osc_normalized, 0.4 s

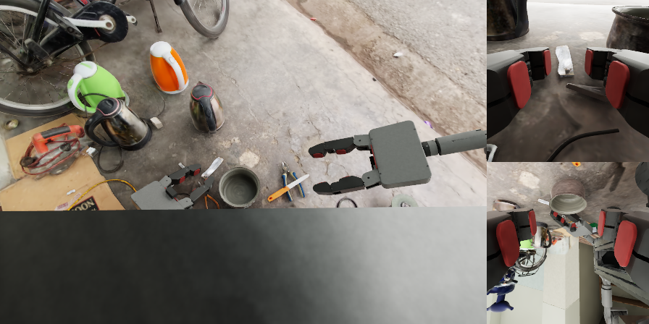R 425 -247 253, 1 85 -53, -100 2 1, 106. L 499 163 30, 67 -66 -34, -71 -70 -4, 68. Base. Camera 139 1 963, 41 -1 -91, -1 -100 0

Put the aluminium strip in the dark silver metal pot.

[-0.022, 0.030, 0.001, 0.012, 0.000, 0.014, -1.00, 0.007, 0.004, -0.027, 0.000, -0.006, -0.002, -0.17, 0.000, 0.000, 0.000]
